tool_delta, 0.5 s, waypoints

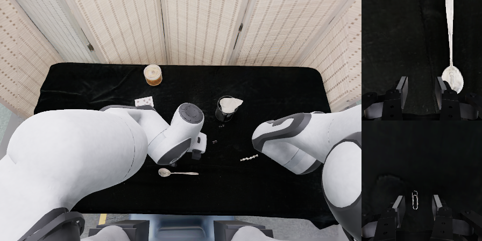R 376 818 215, 0 100 0, 15 0 -99, 34. L -43 784 194, -20 97 -11, -15 -14 -98, 34. Camera 849, -1 91 41, 100 1 0

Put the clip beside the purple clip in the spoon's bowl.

R500500500500500500501 L545383484519517537501
